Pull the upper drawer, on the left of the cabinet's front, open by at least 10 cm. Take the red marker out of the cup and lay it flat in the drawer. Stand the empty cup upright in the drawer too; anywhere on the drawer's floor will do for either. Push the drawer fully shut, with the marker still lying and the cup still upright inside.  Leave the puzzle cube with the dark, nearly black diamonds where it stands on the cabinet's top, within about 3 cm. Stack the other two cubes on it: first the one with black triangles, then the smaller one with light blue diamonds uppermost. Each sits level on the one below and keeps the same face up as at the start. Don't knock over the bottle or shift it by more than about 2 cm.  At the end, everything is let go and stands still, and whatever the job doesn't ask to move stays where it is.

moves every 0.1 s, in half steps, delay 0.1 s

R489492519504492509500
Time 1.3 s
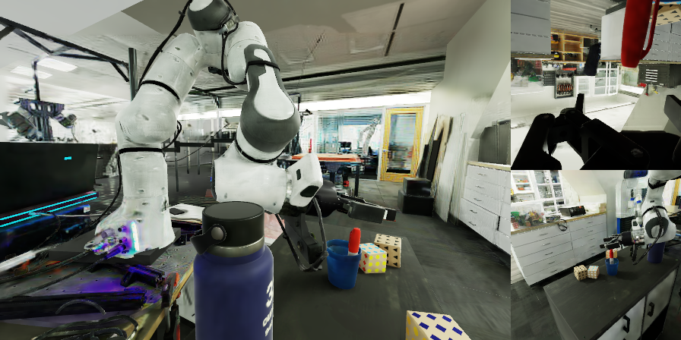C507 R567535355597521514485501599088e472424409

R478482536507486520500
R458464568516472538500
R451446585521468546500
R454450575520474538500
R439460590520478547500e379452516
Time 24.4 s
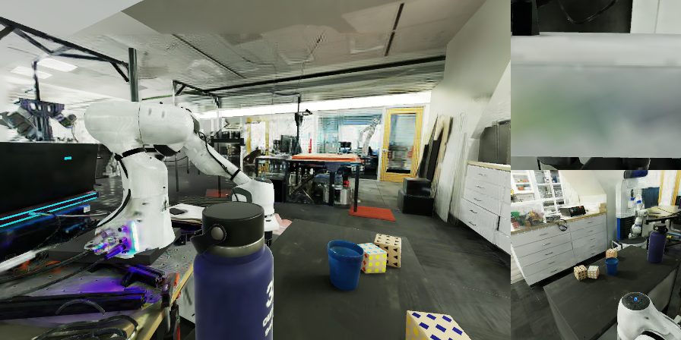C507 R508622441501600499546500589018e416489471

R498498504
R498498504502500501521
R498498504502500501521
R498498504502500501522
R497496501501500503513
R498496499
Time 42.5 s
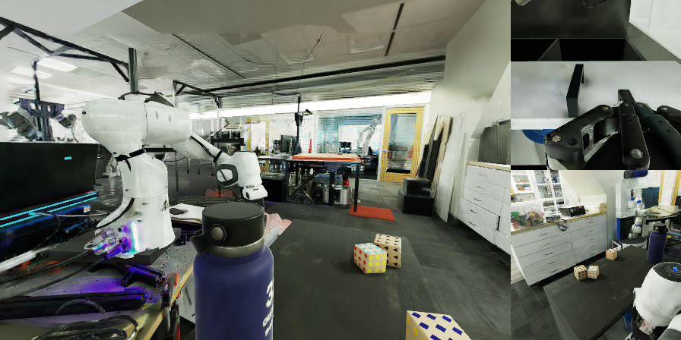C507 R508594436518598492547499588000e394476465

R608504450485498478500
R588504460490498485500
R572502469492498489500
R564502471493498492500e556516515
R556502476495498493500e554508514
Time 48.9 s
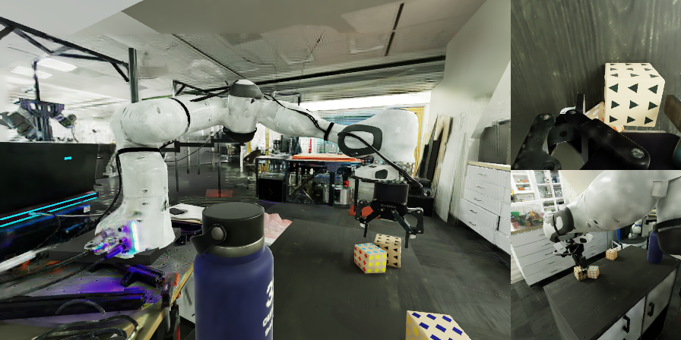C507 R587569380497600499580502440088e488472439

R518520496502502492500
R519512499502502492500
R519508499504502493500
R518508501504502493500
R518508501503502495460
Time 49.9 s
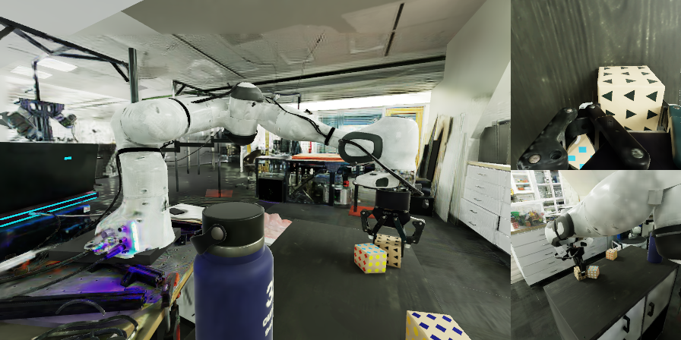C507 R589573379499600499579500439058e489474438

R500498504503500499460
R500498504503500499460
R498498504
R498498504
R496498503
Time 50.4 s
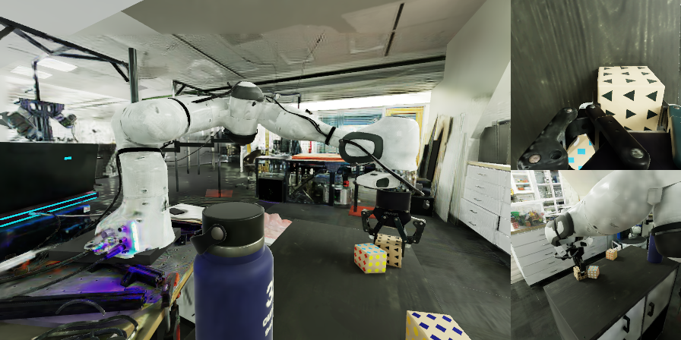C507 R589573380500600500579500438057e490474438

hold
R496474498500508500490
R495448497500516500490
R487402474499536502490
R474364452499554502490
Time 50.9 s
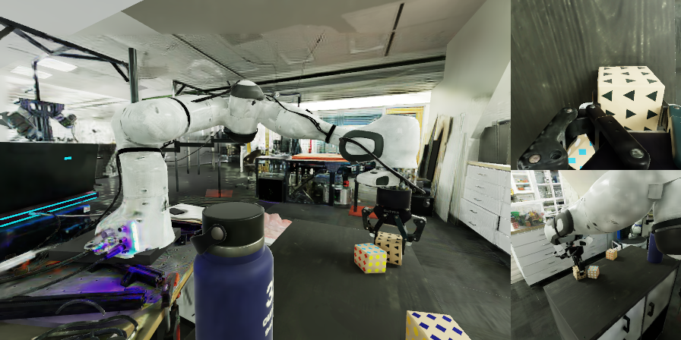C507 R591570380501600501576499435057e490472437

R451368411500564504490
R430388382500570504490
R416426358501568507490e508476477
R410454343501566507490e521494466
R412470335500564509490
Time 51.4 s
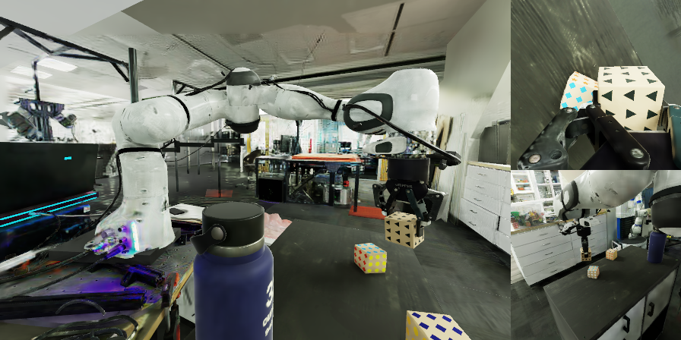C507 R585551360503600500546499411057e490464433

R417474336501564507490
R422472339499562506490
R426470340499562506490
R434484359500560504490
R440500376500560504490
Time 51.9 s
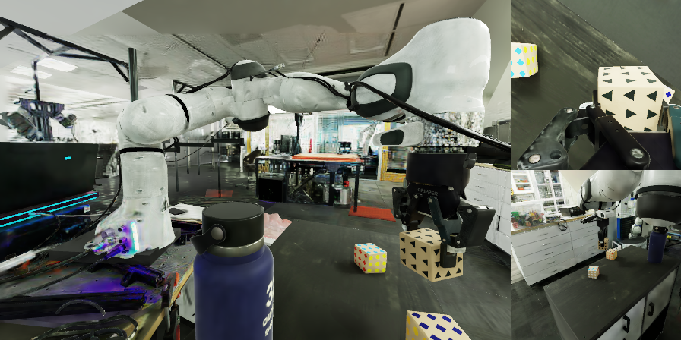C507 R570547327502600500508500400057e496463421

R463522422499548506490
R484538464499538506490
R500536496499522506490
R506524506496512507490
R507512504494506506490e507542513
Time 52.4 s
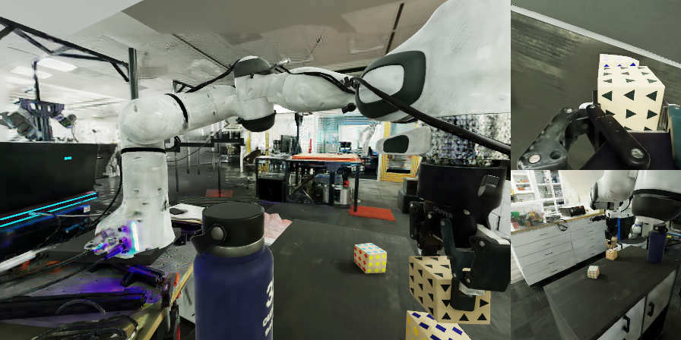C507 R563551313502600502482503402057e500464412

R505502498495504504490
R503498499495502504490
R501494498495502504490
R499494497495502504490
R498496499495502504490
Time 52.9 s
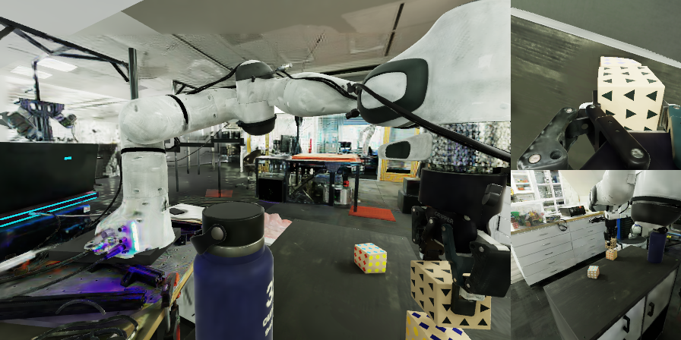C507 R564552314501600502480502402057e500467413

hold
hold
hold
hold
hold
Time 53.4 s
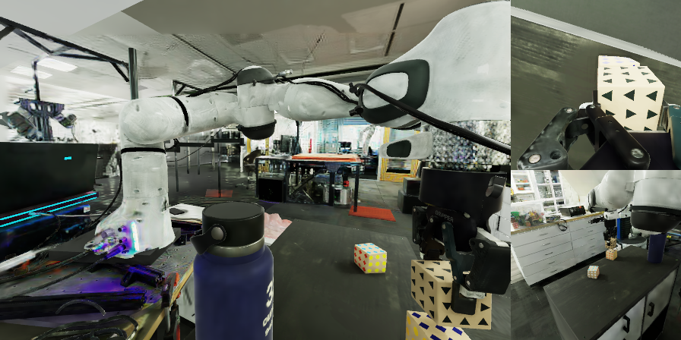C507 R564552314499600499480499402057e501470414

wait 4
R500510500
R500518500503504499490
R503526499
R503528499501504498490
R502530496
R501530494
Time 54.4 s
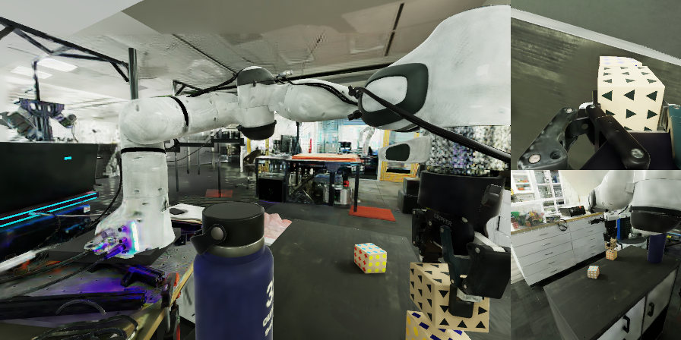C507 R564554314500600501478500402057e501471414

R502526492
R503524490
R504522489
R504520489
R504520489
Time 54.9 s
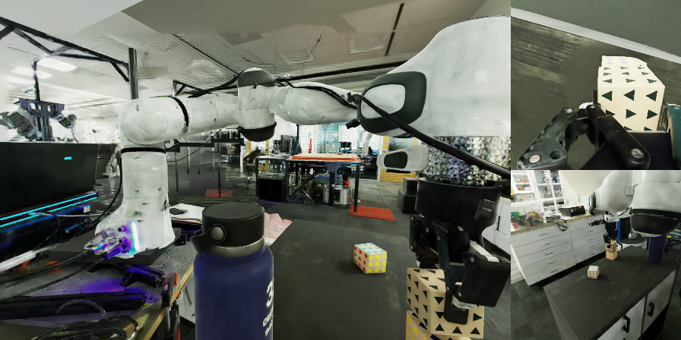C507 R564557315500600502477501403057e501472414

R505518487
R507516488
R507514488
R507514488
R507512488
R507512488
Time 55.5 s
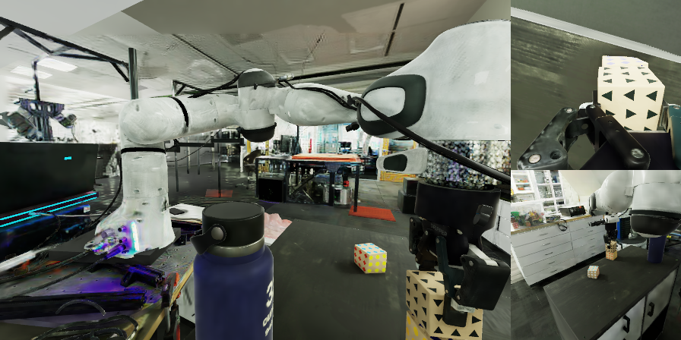C507 R564558315500600501477501403057e501472414

R506512489
R504508493
R503502495
hold
hold
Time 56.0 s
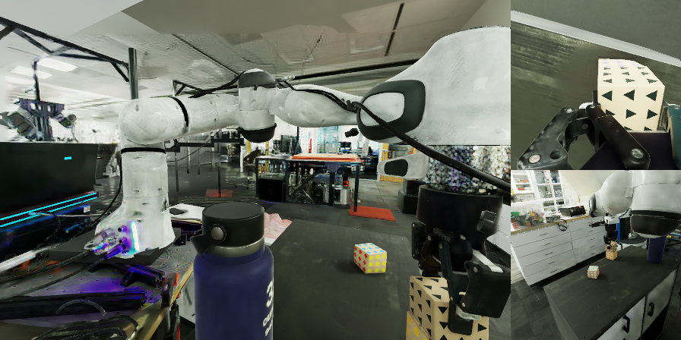C507 R564559313500600500477500403057e501472414

hold
hold
hold
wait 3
R499502502502500501529
R499502502502500501529
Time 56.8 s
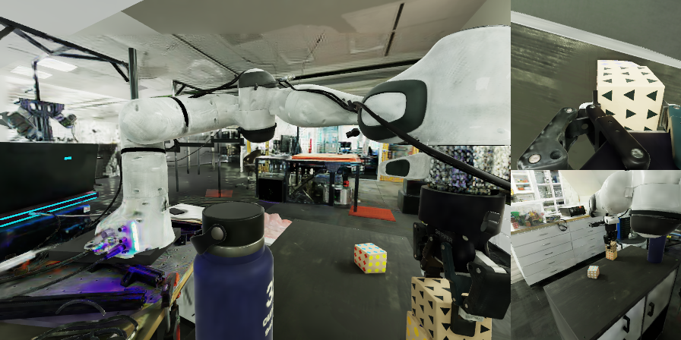C507 R564559313500600500477500403057e502472413

R499502502502500501529
R499500502502500501522
R499496502500500500512
R499494502
R499496502
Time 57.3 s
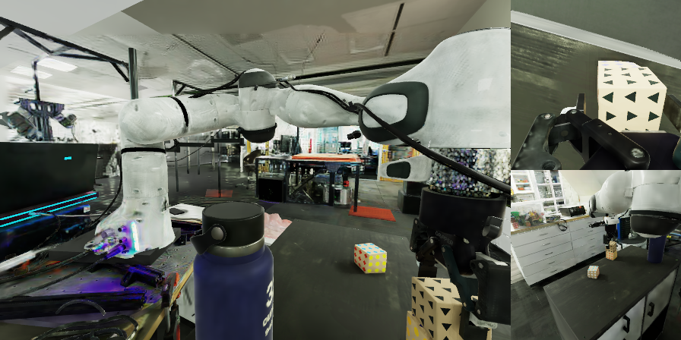C507 R565560313500600500477500403086e502472413

R499496502
R499496502
R499496502
R499496502
R499496502
R499496502
R499470502
R498444504
R499424518501490503500
R499414536503480504500
R502440572504452502500
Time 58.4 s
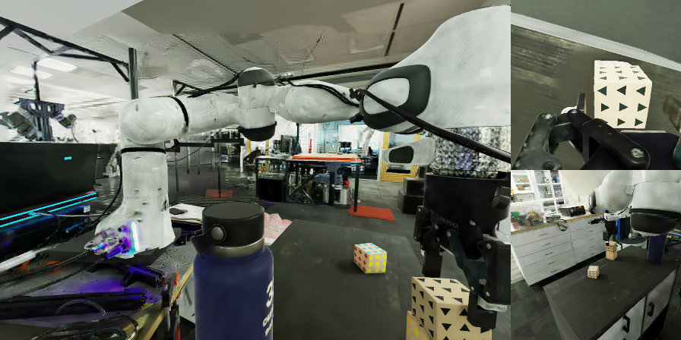C507 R565552312501600498479498402086e501471414

R503470598504428502500
R500496616504412502500
R494510622503406504500
R493514621500402504500
R494514615499400502500
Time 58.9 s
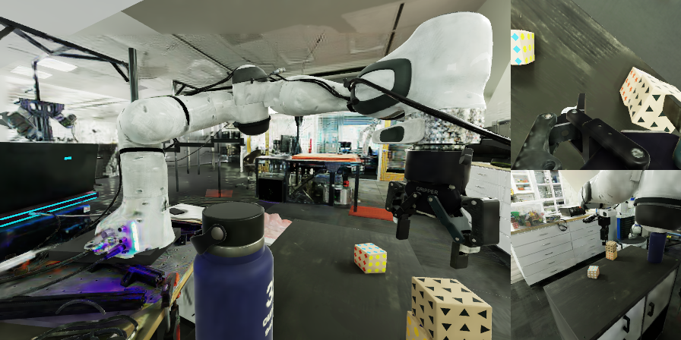C507 R570547330501600500523500403086e496466424

R496514612499400502500
R495514609500400500500e452482567
R495514609500400500500e450482562
R497516610500400500500
R498518608501400498500
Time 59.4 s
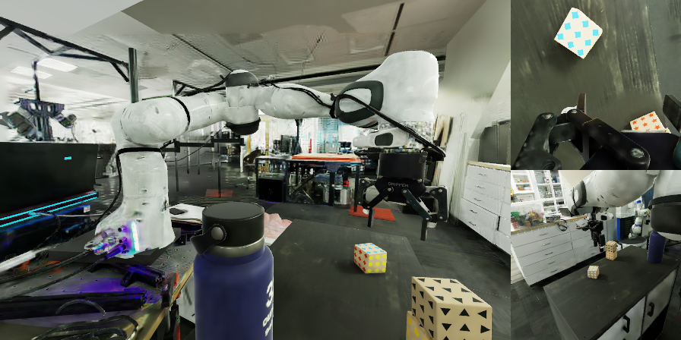C507 R572549352500600499576500435086e488465436

R500520607503400499500
R497534589503400499500
R495548572502400501500
R491556541500416500500
R488560518500432500500
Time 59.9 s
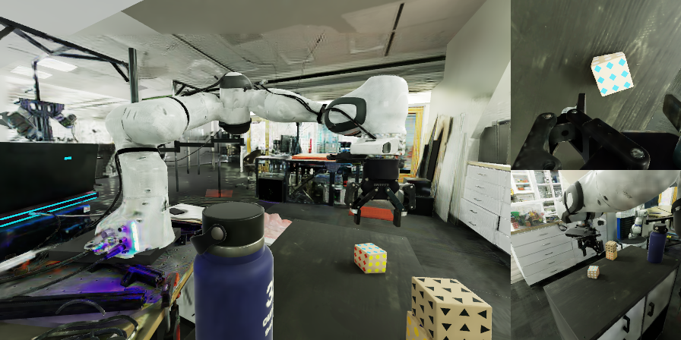C507 R574553371500600500600500490086e482464444

R489542503501456498500
R489526499503474499500
R495512497504486497500
R496506498504492497500
R496506498504494497500
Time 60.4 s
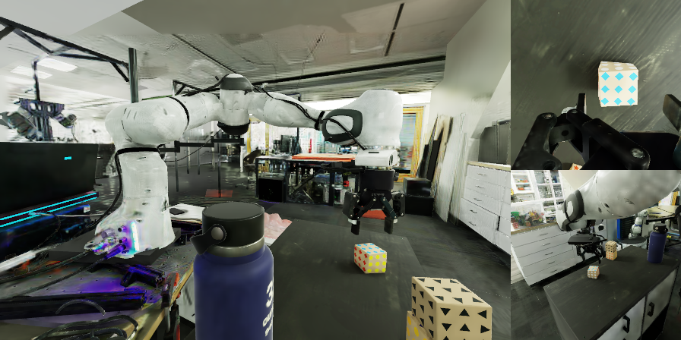C507 R573559372498600499599502512086e481465445

R496506498504494497500
R498508499
R497506501
hold
hold
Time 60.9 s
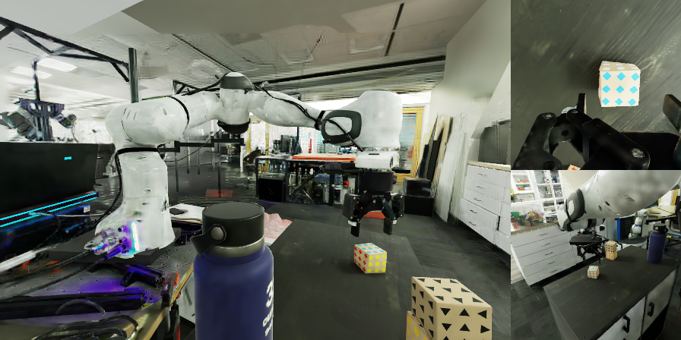C507 R573560372499600500599501515086e481464444

hold
hold
hold
hold
R501520498
R501540498
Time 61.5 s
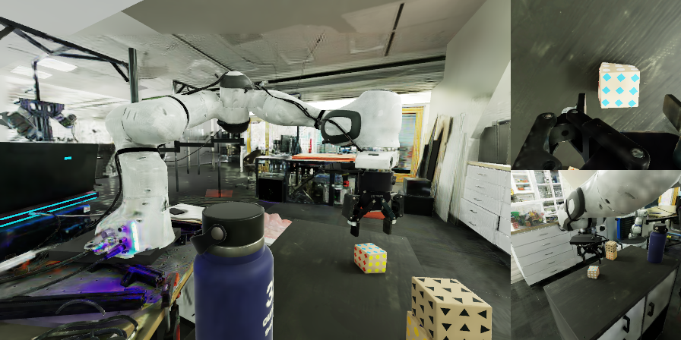C507 R573560373500600501599500515086e481464444

R500558496498498499500
R499570493
R500566488497496501500
R499558486495496502500
R501542485495496502500
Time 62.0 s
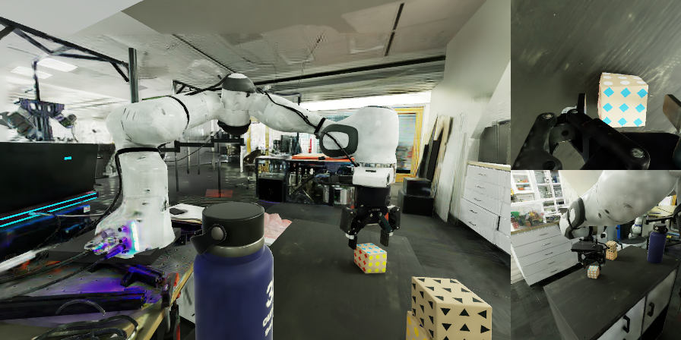C507 R572569374501600503599499516086e483465443

R503530486495498502500
R507520488495498502500
R507512488495498502500
R509510487495498502500
R509508487
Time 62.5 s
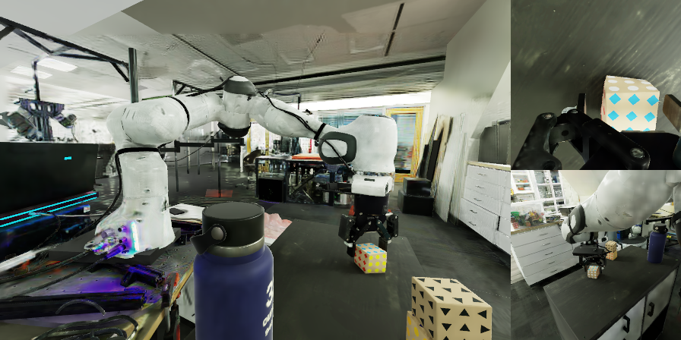C507 R572573374500600503599499517086e483468443

R509508487495498502460
R507508488495500502460
R507508488495500502460
R505506491495500502460
R503502495497500501460
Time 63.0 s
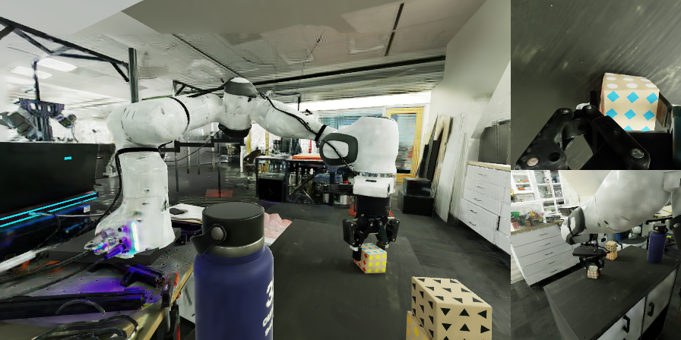C507 R572574373500600501599500517058e484469443

R501498498499500502460
R497498501500502500460
R497498501500502500460
R496498503502502501460
R496498503
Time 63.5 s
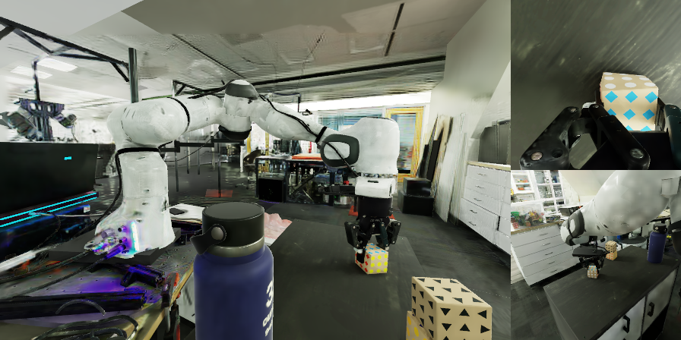C507 R573574372500600500598500518052e484470444

R496498503
R496498503
R496498503
R496472503500504500490
R497446501500506500490
R497392501500512500490
R494348503499516502490
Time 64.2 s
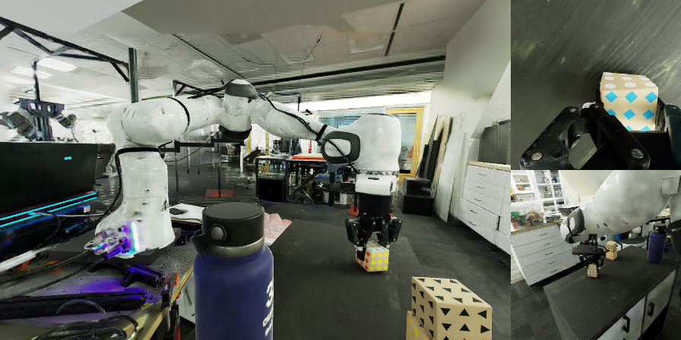C507 R574571371500600500599500515052e484469444

R488324484499520502490
R481318464502524501490
R471356416506526501490
R465396373509526500490
R462438340509526500490e550458413
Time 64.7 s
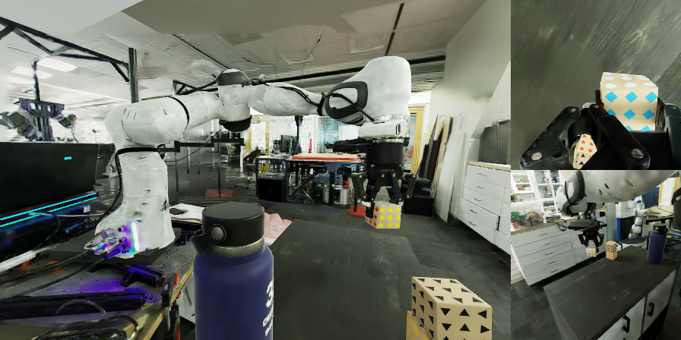C507 R573541363501600497600499502052e482462442

R463462322508524502490e562474399
R466470317505520503490
R474472319505516503490
R478484337504514502490
R482498353503512504490
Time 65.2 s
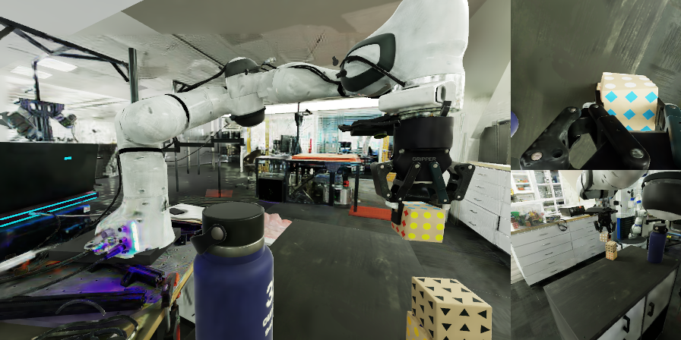C507 R566534329501600499599499483052e492459426

R490524406503508504490
R500544450503504504490
R506538485
R510522499
R512508500
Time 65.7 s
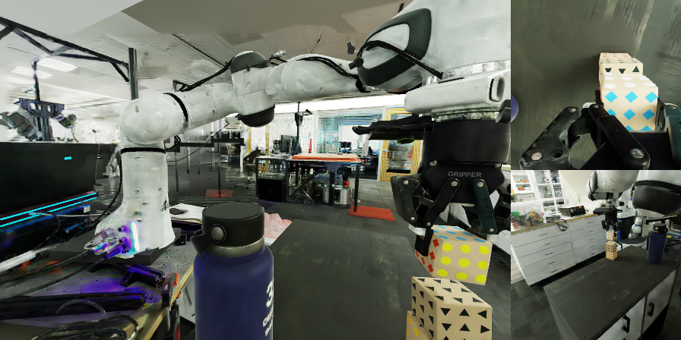C507 R563539313499600501597501476052e498460413

R511500497
R509498496
R509498496
R507498495
R507498495
R505500498
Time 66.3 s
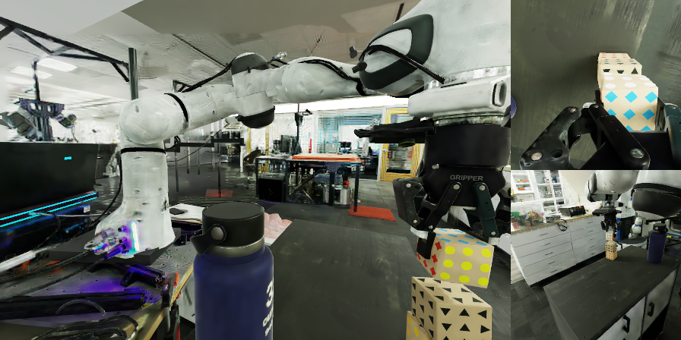C507 R564539313499600500597501477052e498461413

hold
hold
hold
R500496500
R500496500
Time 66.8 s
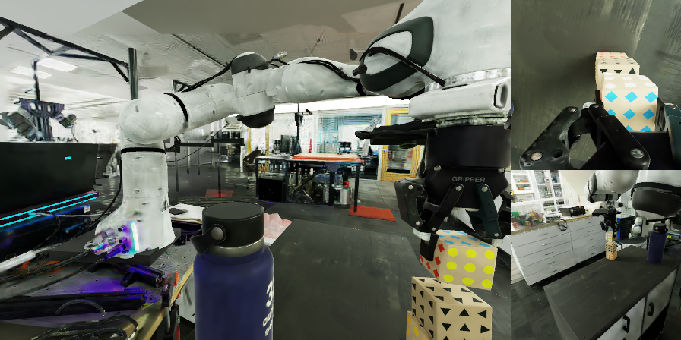C507 R565540313500600500597500477052e498461413

hold
hold
R496500500
R496502500
hold
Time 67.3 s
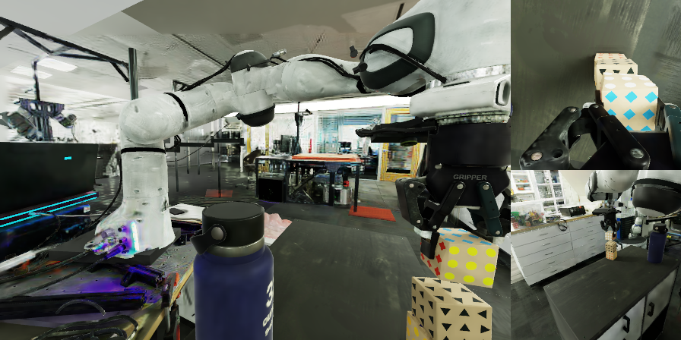C507 R565539313500600501597500477052e498460412

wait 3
R500510500
R501518503
R501526503
R500524500
R499522497
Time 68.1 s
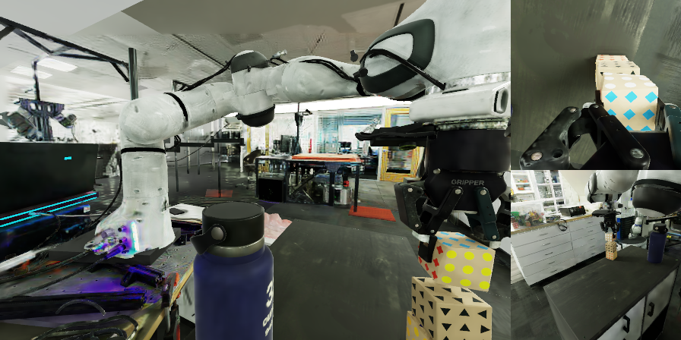C507 R565541314500600501598501478052e498460412

R498522495
R497520494
R498520492
R498518492
R498518492
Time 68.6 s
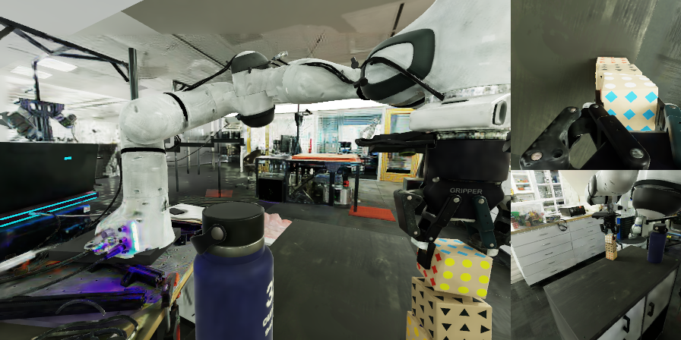C507 R565544314499600501598501478052e499461412

R499518493
R498516495
R499512493
R499510493
R498510492
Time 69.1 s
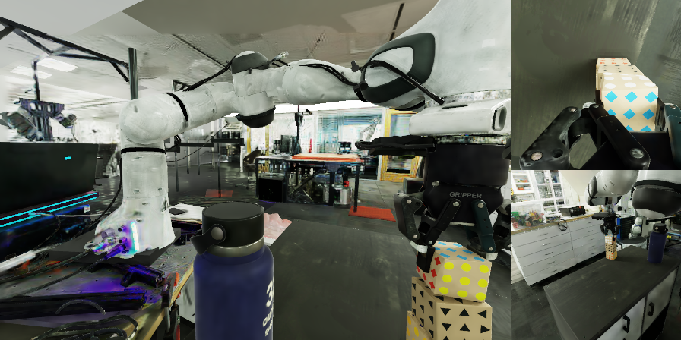C507 R565545314499600501598501478052e499461412

R498510492
R498510492
R498506495
R497502496
hold
hold
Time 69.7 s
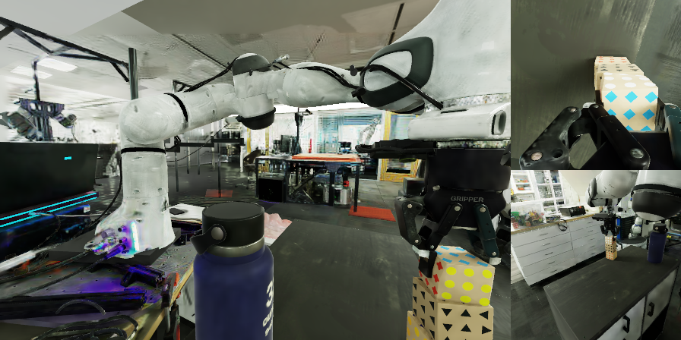C507 R565546313500600501597500477052e499462412

hold
R496500503
R496500503
R496500503
R496500503
R496500503
R496500503
R498500504
R498500504
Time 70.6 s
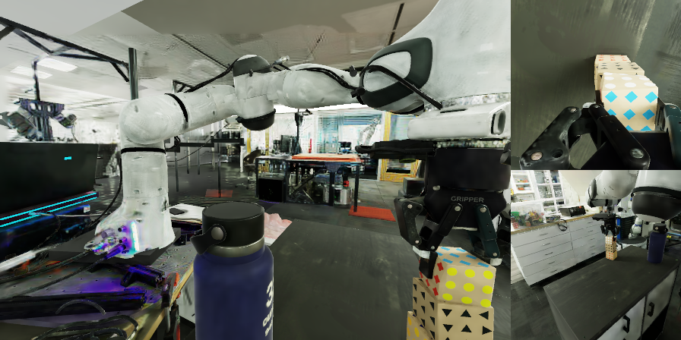C507 R565546313500600500597500477052e499463413

hold
hold
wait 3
R501500503500500500528
R501500503500500500528
R499500502500500500528
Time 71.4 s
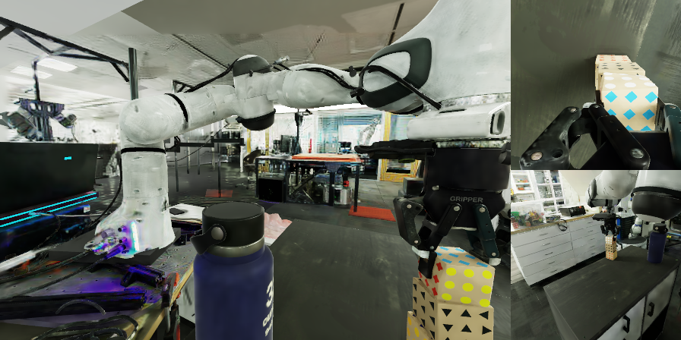C507 R565546313500600500597500477055e499463413

R502500501500500500522
R503498499501500498512
R504496497
R504496497
R504496497
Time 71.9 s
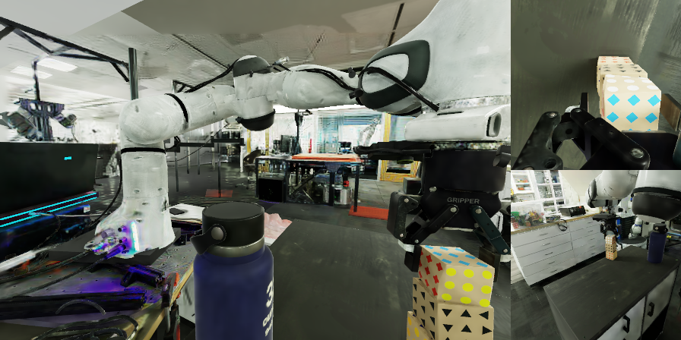C507 R565546314500600500597500477080e499463413

R504496497
R504496497
R504498497
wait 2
R501474498
R501448498
R502400501
R501362507
R500368512
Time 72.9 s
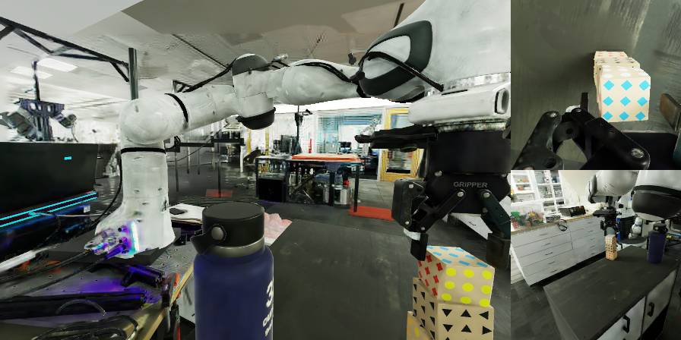C507 R565539312501600499597499477080e499461413

R499388515
R499436515
R497472514502502505500
R496494511501504507500
R495502509498504508500
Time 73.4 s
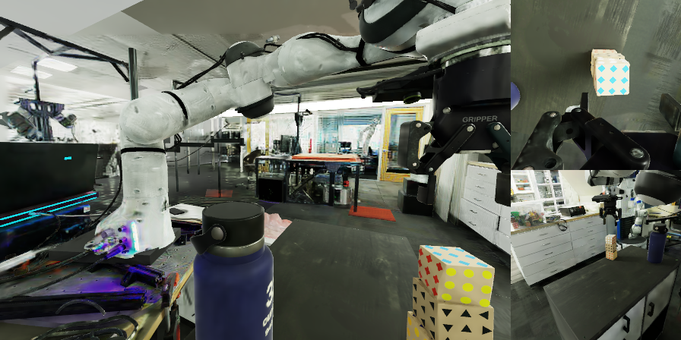C507 R566522312504600501598497479080e496454412

R495502509498504508500
R496502507498504508500
R498502508499504506500
R501502507
hold
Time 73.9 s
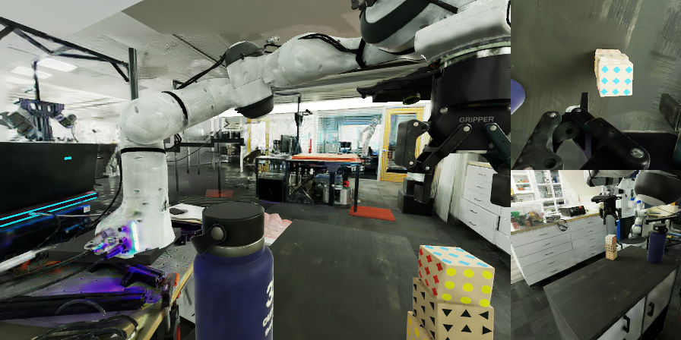C507 R565522313500600500598500478080e496454412

hold
hold
hold
hold
hold
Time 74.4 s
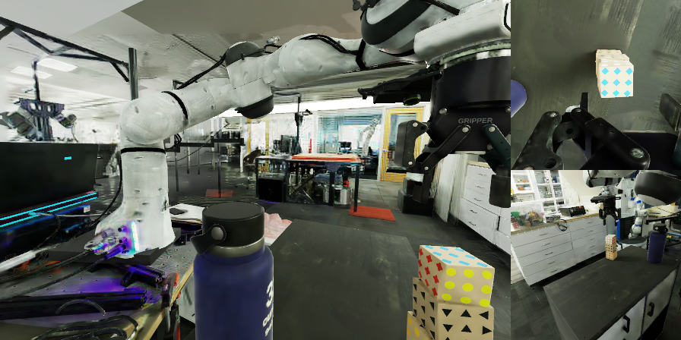C507 R565522314500600500597500477080e496454412

hold
hold
hold
hold
hold
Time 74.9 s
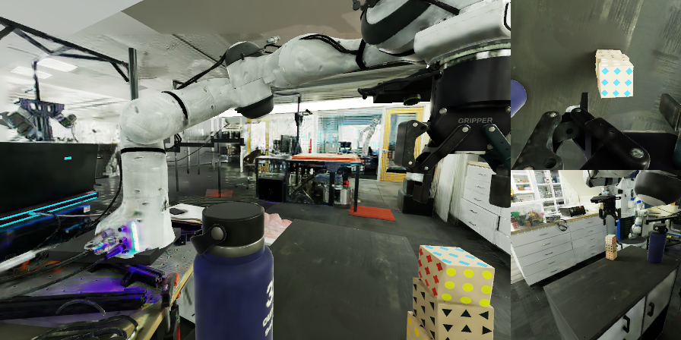C507 R565522314500600500597500477080e496454412

hold
hold
hold
hold
hold
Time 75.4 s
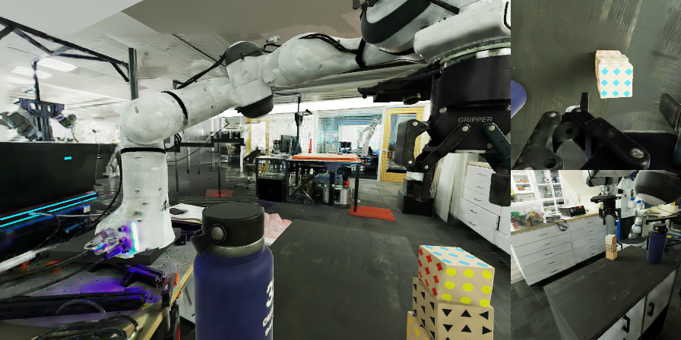C507 R565522314500600500597500477080e496454412

done
